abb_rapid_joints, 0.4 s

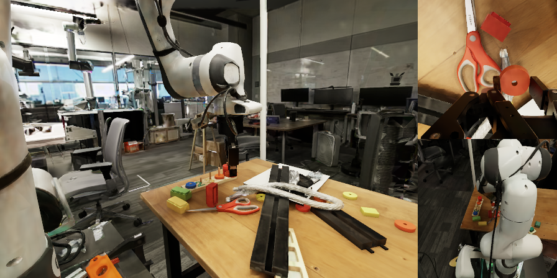R joints 5 8 8 -139 -5 149 55, 487 112 99, 3 0 -100, 62 78 1, 36. Camera 76 -304 319, 60 77 -21, 78 -62 -3
MoveAbsJ [5.3,7.7,7.7,-139.1,-4.7,148.8,55.0], vmax, fine, tool0;
g_MoveTo 35.6;

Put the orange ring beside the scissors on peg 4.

MoveAbsJ [7.3,14.9,11.0,-128.3,-6.4,143.3,45.4], vmax, fine, tool0;
g_MoveTo 0.0;
